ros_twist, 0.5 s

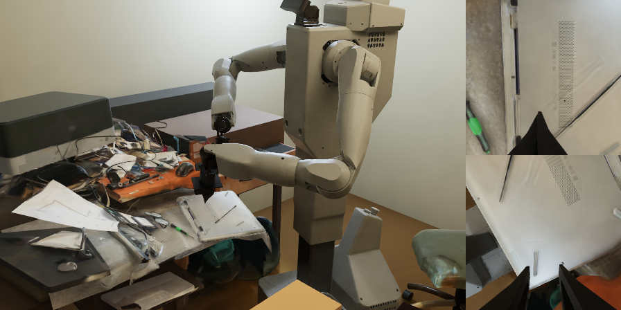R 400 -103 108, 14 30 -94, 88 -47 -2, 30. L 522 69 96, 0 -35 -94, -100 3 -1, 0. Camera 993 1710 896, -31 -89 -34, -94 33 0

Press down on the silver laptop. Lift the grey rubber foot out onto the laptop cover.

right_twist: {linear: {x: -0.040, y: -0.013, z: -0.020}, angular: {x: 0.05, y: -0.11, z: -0.15}}
right_gripper: {position: 0.027}
left_twist: {linear: {x: 0.002, y: 0.003, z: -0.008}, angular: {x: 0.00, y: -0.01, z: 0.00}}
left_gripper: {position: 0.000}
